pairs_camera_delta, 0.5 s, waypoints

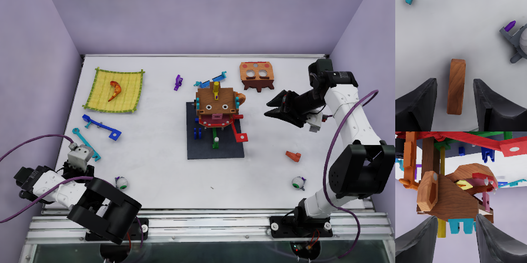R 241 -72 903, -49 28 83, -30 84 -46, 35. L -362 164 918, 26 -19 95, 93 30 -19, 35. Camera 954, 1 -49 -87

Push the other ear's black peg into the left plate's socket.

R: position x=+0 y=+0 z=+0 rotation rx=-0.1 ry=+0.1 rz=-0.2 grip=+1 | L: position x=+0 y=+5 z=-9 rotation rx=+5.3 ry=+2.0 rz=+6.4 grip=-1
